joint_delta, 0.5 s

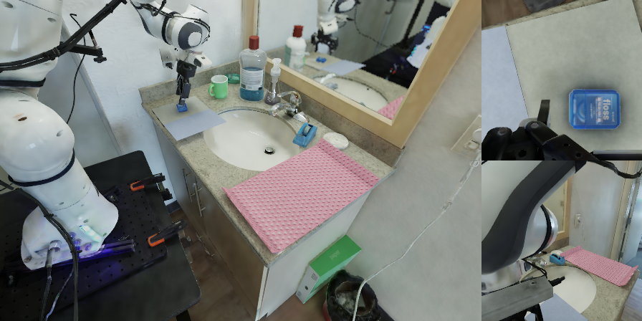R joints 27 33 14 -106 9 124 44, 410 410 58, -35 6 -93, 20 98 -2, 84. Camera 171 -507 597, 36 62 -70, 86 -50 0

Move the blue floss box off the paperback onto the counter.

R503540498505493544489496
